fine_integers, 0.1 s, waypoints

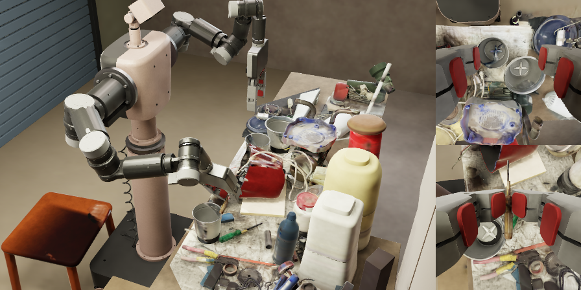R 453 -251 168, 11 53 -84, 98 -18 1, 11. L 390 278 254, -1 6 -100, 6 100 6, 100. Camera 883 -1532 1310, -29 77 -56, 94 35 0
45270,-25104,16806,-20816,-17479,-6226,1120,38976,27753,25365,-933,-31320,-916,10048

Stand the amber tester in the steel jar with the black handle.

39097,-24837,19145,-19093,-17984,-6483,1010,38970,27769,25359,-949,-31341,-820,10024
